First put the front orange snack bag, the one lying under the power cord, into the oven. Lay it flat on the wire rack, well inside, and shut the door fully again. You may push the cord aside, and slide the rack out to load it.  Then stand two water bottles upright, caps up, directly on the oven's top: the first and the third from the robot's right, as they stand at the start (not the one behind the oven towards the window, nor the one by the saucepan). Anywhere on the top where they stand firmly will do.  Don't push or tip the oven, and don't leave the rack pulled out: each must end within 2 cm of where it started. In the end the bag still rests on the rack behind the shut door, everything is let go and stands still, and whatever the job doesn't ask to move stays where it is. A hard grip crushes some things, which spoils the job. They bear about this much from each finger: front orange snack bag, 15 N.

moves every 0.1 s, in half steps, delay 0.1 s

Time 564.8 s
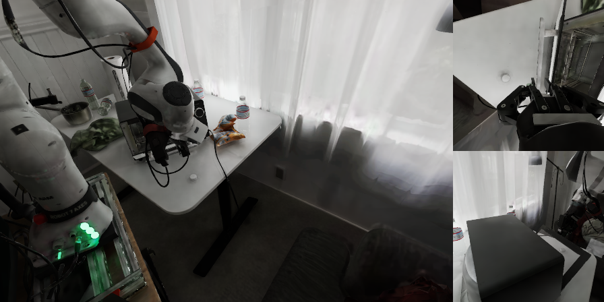C539 R445628419475584548461446575031e402478359

R532578494531500516500
R532586497535500517500
R532590497538500519500
R536594490537500518500
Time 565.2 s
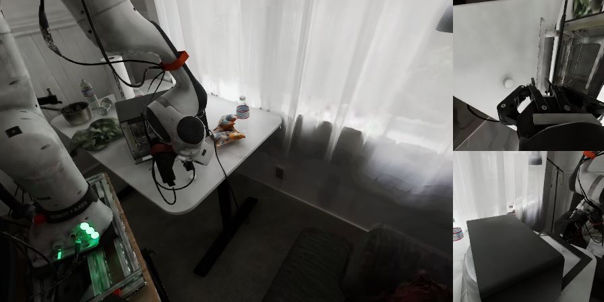C539 R446637416468573561466431564031e414484367

R545570474526500512500
R553542460515500507500
R562488475509500502500
R568440494
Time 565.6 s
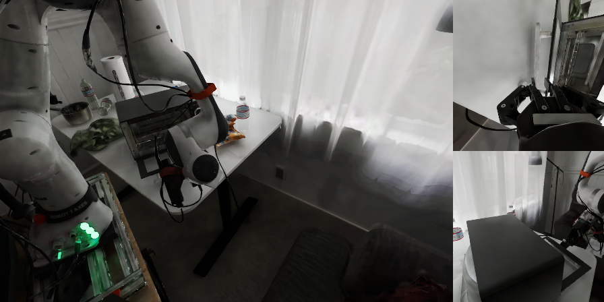C539 R450645410464563568471423556030e429493373

R575412524
R579396545
R577412564500500503494
R571436572499500502494
